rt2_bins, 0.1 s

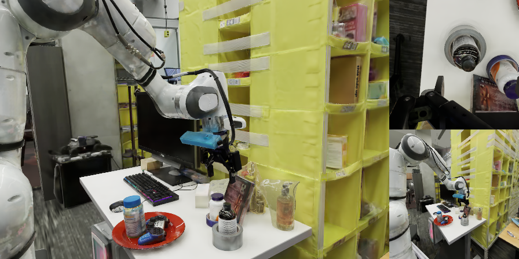R 558 -147 221, 10 -2 -99, 27 96 0, 87. Camera -164 -509 503, 84 53 -14, 53 -85 -4

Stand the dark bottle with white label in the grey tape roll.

0 127 128 129 128 128 128 0
